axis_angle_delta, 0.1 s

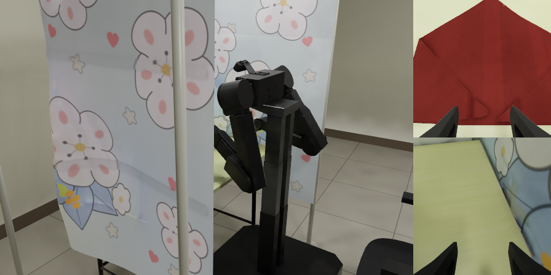R 267 -321 95, 85 -18 -49, -21 -98 0, 49. L 303 142 120, 74 3 -68, 3 -100 -1, 49. Camera -757 1456 795, 55 -76 -34, -81 -59 0

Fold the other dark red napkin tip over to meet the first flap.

right position: 0.0 0.0 0.0; rotation: 0.59 -0.10 -0.80 0.1; gripper: 5.0
left position: 0.2 0.0 0.4; rotation: -0.44 -0.89 0.12 0.7; gripper: 5.0
